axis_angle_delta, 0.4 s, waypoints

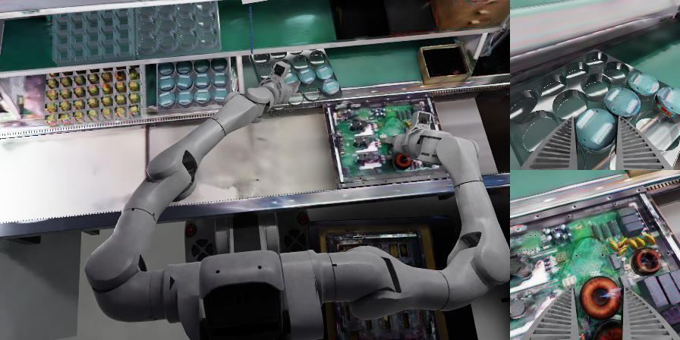R 438 -547 21, 40 -12 -91, -30 -95 -1, 65. L 704 -202 45, 61 -41 -67, -56 -83 0, 59. Camera -28 -30 1252, 32 -2 -95, -10 -100 -2

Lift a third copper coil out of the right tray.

right position: 0.0 0.0 0.0; gripper: 6.6
left position: 0.0 -0.1 0.0; rotation: -0.04 0.30 0.95 0.1; gripper: 4.9
